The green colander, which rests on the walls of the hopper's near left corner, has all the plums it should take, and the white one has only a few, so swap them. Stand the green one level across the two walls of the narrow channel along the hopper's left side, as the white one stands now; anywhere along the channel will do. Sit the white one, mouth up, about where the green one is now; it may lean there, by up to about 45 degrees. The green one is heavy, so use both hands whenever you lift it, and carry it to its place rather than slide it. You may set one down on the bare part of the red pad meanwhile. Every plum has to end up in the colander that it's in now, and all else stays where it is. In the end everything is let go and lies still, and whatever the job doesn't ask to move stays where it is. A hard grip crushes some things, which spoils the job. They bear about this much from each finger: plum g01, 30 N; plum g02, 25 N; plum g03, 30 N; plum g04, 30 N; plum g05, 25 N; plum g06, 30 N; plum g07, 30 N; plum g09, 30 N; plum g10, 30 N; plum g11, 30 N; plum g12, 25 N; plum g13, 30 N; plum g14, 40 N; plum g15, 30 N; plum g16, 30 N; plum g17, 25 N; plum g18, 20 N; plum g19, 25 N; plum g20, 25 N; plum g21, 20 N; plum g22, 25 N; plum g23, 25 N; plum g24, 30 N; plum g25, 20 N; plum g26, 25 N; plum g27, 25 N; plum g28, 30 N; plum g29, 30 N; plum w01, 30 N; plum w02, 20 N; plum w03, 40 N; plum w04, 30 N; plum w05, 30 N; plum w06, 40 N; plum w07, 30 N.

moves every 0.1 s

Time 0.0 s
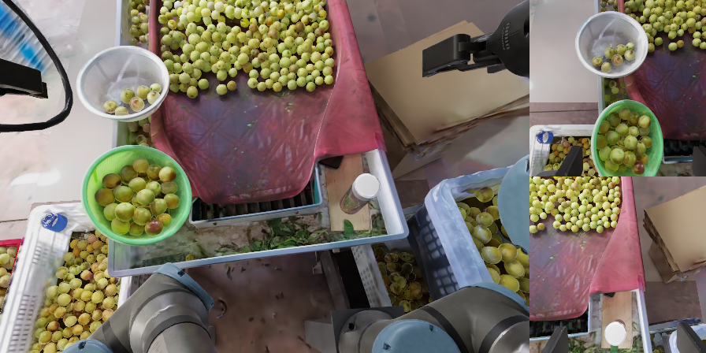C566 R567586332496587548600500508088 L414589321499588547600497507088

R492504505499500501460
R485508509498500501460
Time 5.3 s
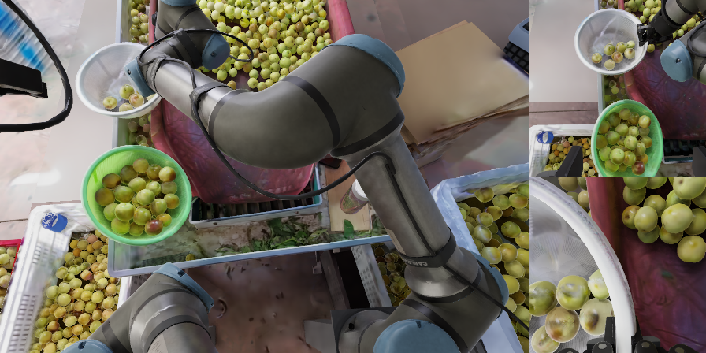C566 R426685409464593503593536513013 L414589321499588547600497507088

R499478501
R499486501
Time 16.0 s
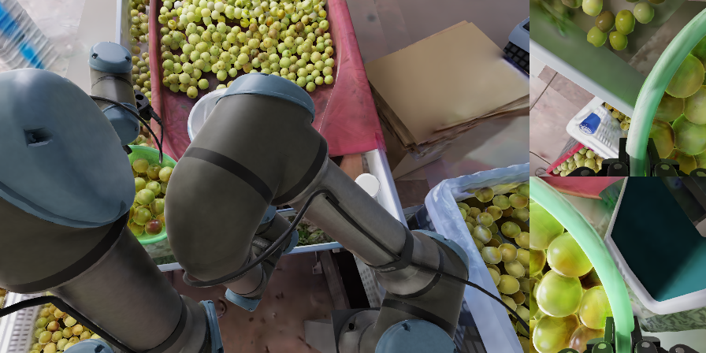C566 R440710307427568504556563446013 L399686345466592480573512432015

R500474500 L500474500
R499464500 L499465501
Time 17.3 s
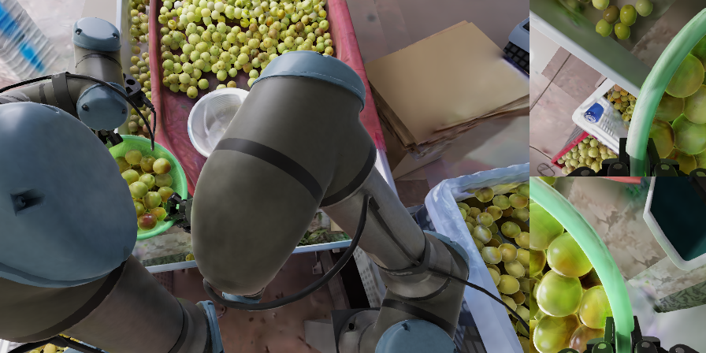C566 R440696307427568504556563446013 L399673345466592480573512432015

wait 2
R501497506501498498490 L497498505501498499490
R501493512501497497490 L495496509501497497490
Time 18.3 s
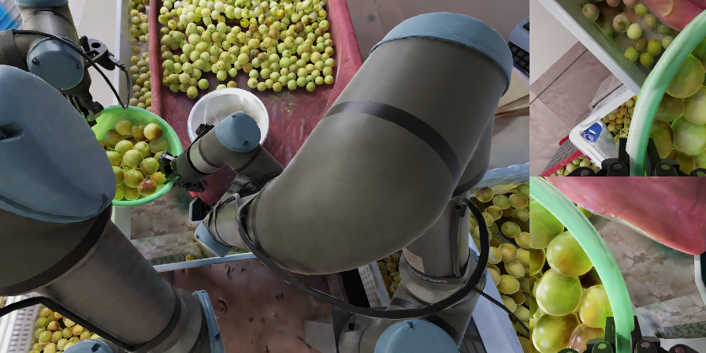C566 R440686328438579500572556459013 L391666359484597484582504444015

R497482569504492490490 L480496551504491490490
R495485571504492491490 L481499554503492491490
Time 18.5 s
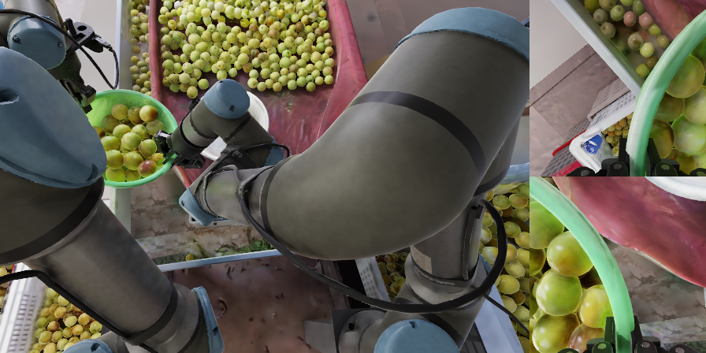C566 R439681344444583499578552466013 L386665371492599487586500449015

R493491572503494492490 L482503558503493492490
R492494573503494492490 L482504559502495493490
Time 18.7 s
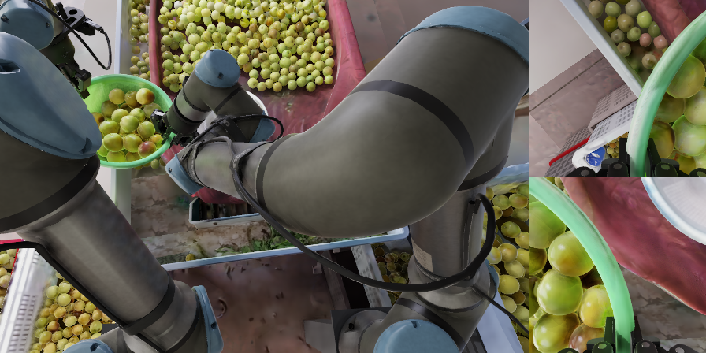C566 R437679353447585499581550470013 L384664379496599488588498452015

R492496573503495493490 L483506560502495493490
R491496574503494493490 L483506560502495493490
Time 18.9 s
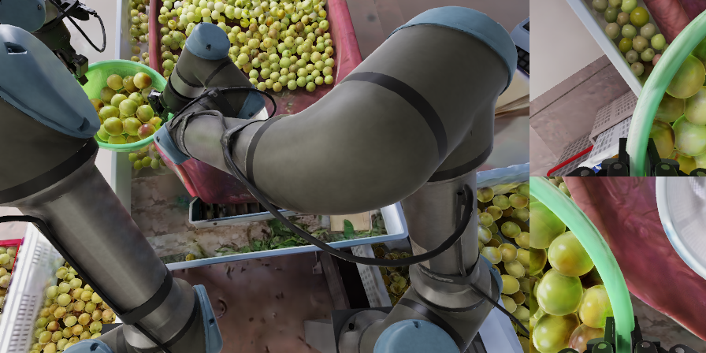C566 R435677370452588499585546474013 L379665393501600490589495456015

R491496573502495493490 L484507559502494493490
R491496572502495493490 L484506559502494493490
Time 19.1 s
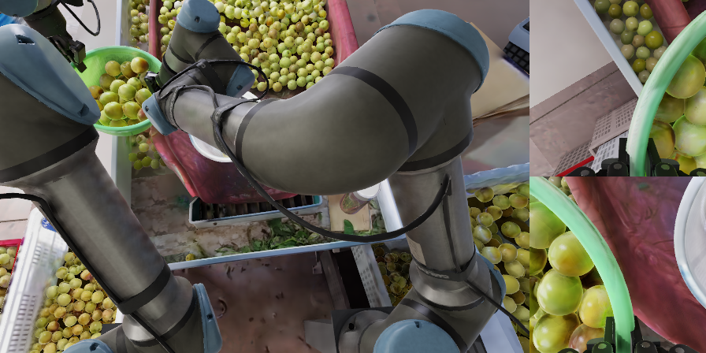C566 R432676383456590499587543478013 L375665404505600492591492459015

R493501564502495494490 L487511552502495493490
R493507556502495494490 L489515546502496494490
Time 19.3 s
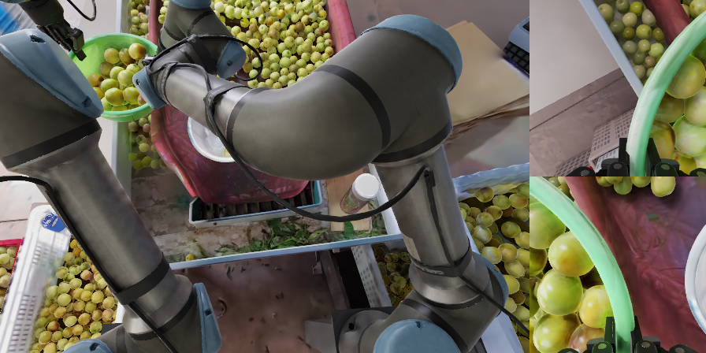C566 R431675395459591499589541481013 L373666413509599495592489462015

R496519536501497496490 L493525529501498496490
R497527522 L496530517
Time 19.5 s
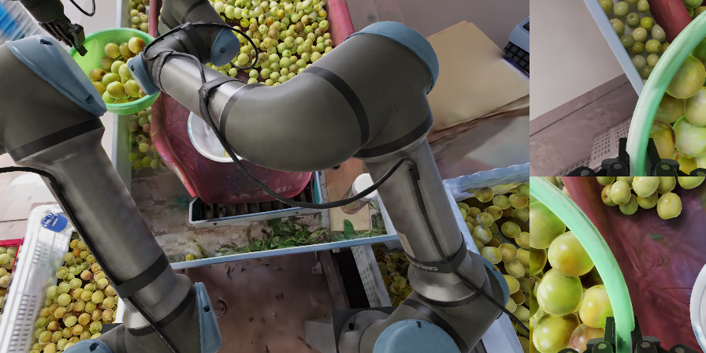C566 R429678401461592499591539483013 L371670419511599496592488463015

R500529506 L500530504
R500524504 L501524502
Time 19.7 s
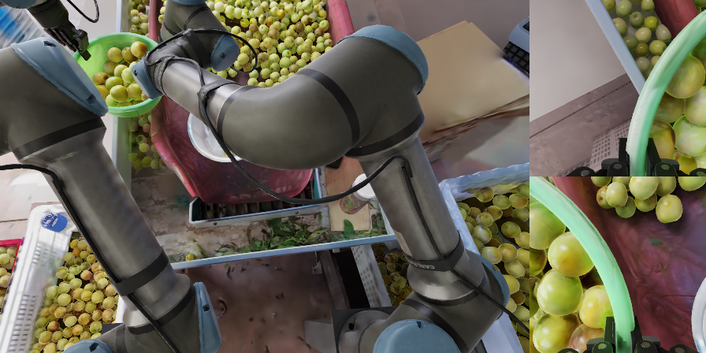C566 R429683402461592499591539483013 L370674420511599496592488463015

R501517500 L502518499
R502515500 L502516498
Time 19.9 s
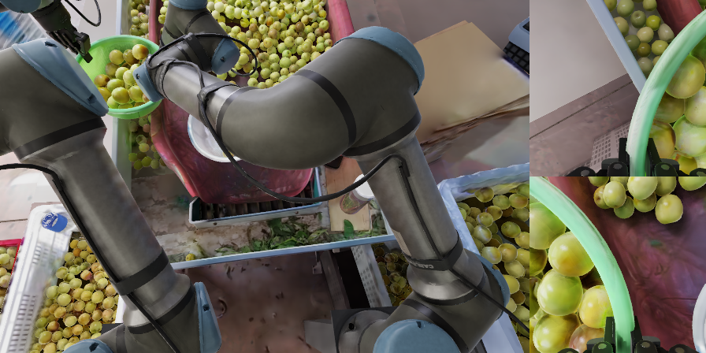C566 R429685402461592499591539483013 L370677420511599496592488463015

R502509499 L502510498
R502506500 L502507498
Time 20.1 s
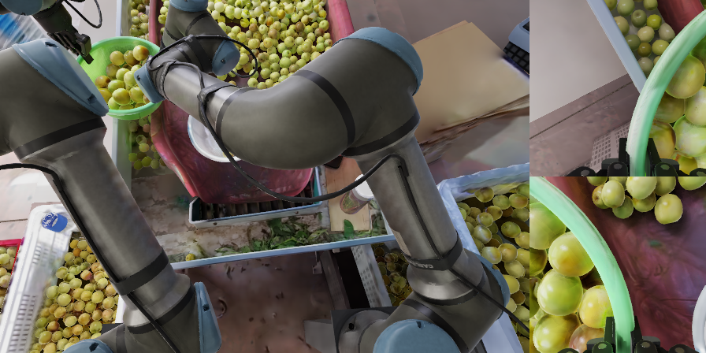C566 R429686402461592499591539483013 L370678420511599496592488463015

R502504499 L502505498
R502504499 L502505498
R502504499 L502505498
R502504499 L502505498
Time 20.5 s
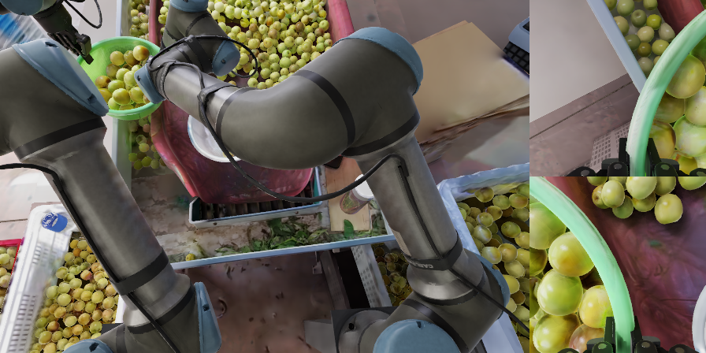C566 R429686402460592499591539483013 L371678420511599496592488463015

R501504500 L502504498
R501504500 L502504499
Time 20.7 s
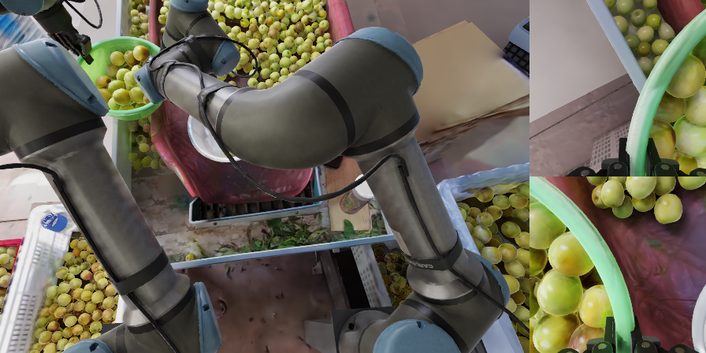C566 R429686402461592499591539483013 L371678420511599496592488463015

R501503500 L502504499
R501503500 L502503499
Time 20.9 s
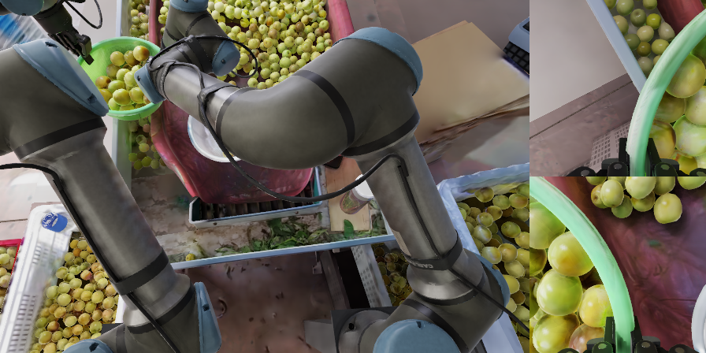C566 R429686402461592499591539483013 L371678420511599496592488463015

R501502500 L502503499
R501502500 L502503499
R501502500 L502503499
R501502500 L502503499
R501502500 L502503499
R501502500 L502503499
R501502500 L502503499
R501502500 L502503499
R501502500500500499522 L502503499499499499520
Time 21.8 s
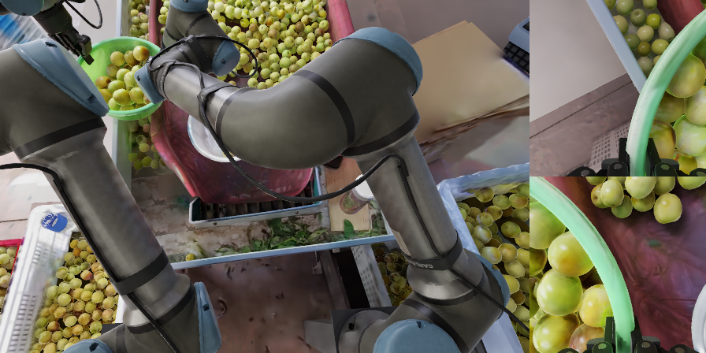C566 R429686402461592499591539483013 L371678420511599496592488463015

R501502500500500499522 L502502499499499499520
R501502500500500499522 L501502499499500499520
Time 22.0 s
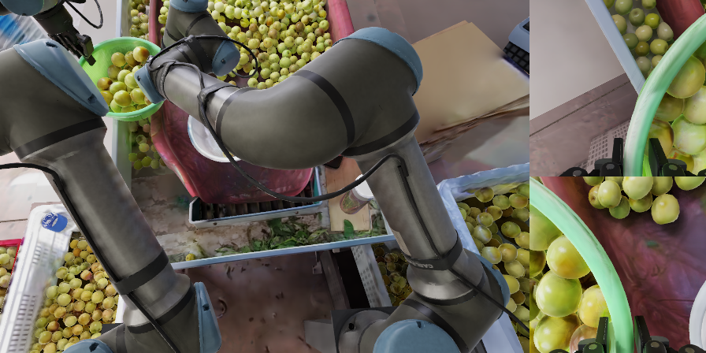C566 R430686402462592499591538483030 L371679420512599495592487463030

R499500500500500500511 L500501500500501500511
R503491500 L498492501
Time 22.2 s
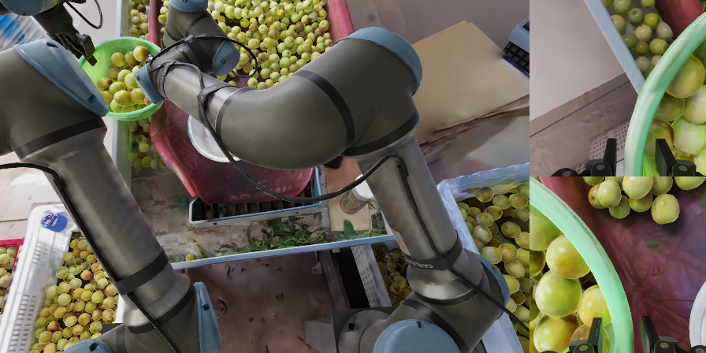C566 R430687402462592499591538483035 L371679420512599495592487463035

R507482500 L498483501
R520466499 L495464501500499500540
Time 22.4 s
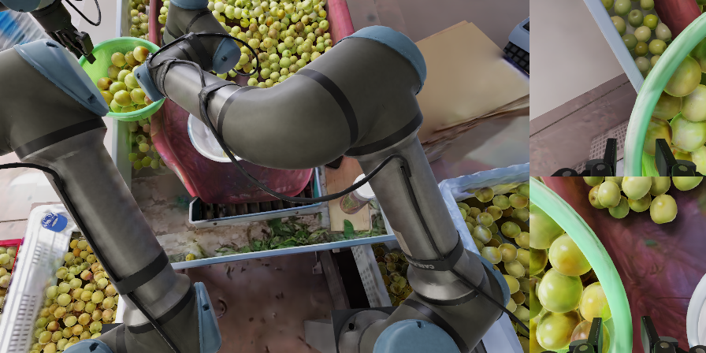C566 R431684402462592499591538483035 L371676420512599495592487463035

R529455499501499500500 L494451502500499500540
R550462494502496499500 L492442503501500500540
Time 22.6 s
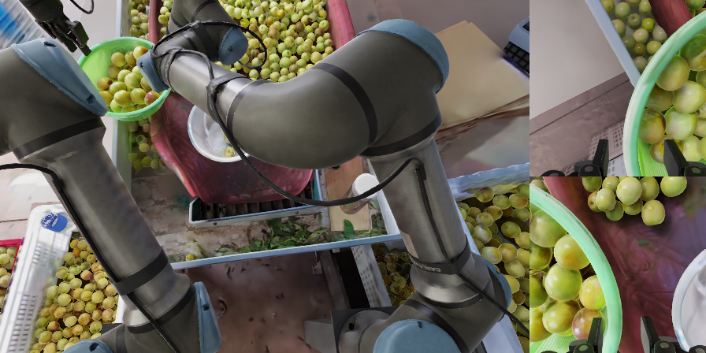C566 R437676402462592499591537484035 L370667420512599495592487463055

R563476490502493497500 L493444503500500500539
R575493485502492496500 L494458501500500500527
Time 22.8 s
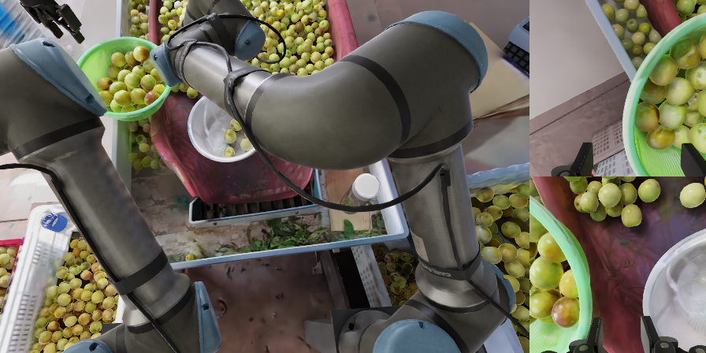C566 R449673400464593498593536489035 L369657421512599495592487463079

R575498485503492496500 L495468502500500500515
R576503485503492497500 L497488499
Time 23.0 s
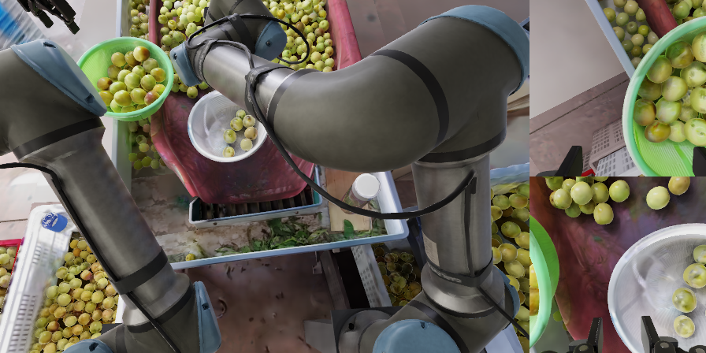C566 R463674398466594498594534494035 L368652421512599495592487463088

R576502486504491497500 L498494500
R576503486503491496500
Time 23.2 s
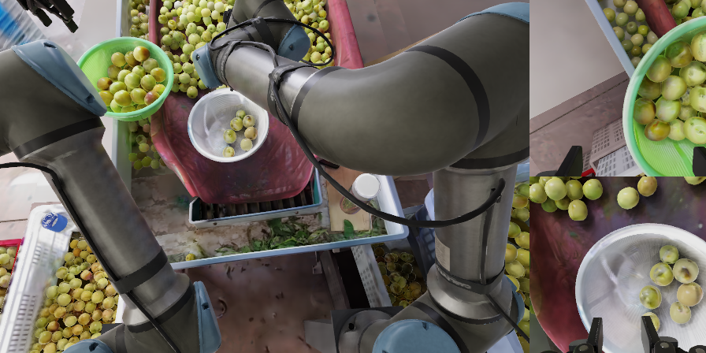C566 R476675395468595498595532500035 L368652421512599495592486463088

R576503485504491496500 L499498500
R573510486503492496500 L499498500
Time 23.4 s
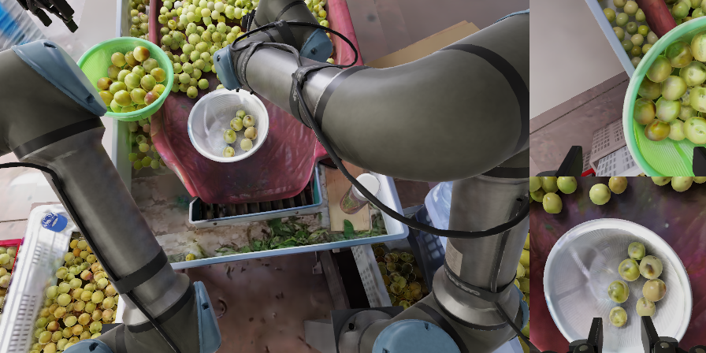C566 R490676393471596498595529506035 L368652421512599495592487463088

R571518485503492496500 L499498500
R548533489502494497500
